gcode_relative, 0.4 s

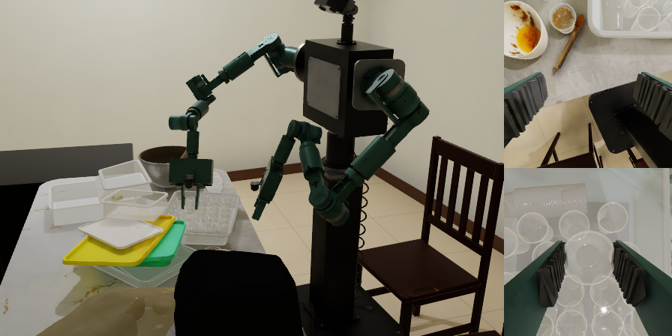R 497 -71 98, 18 39 -90, 91 -41 0, 41. L 327 153 150, 33 -15 -93, -42 -91 0, 80. Camera 902 1676 888, -32 -88 -34, -94 34 0

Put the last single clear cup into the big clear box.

T1 G91 G1 X0.1 Y0.3 Z-3.6 A0.0 B0.0 C0.0 S39.1
T2 G91 G1 X-1.0 Y1.1 Z0.0 A0.1 B-0.1 C0.0 S79.3
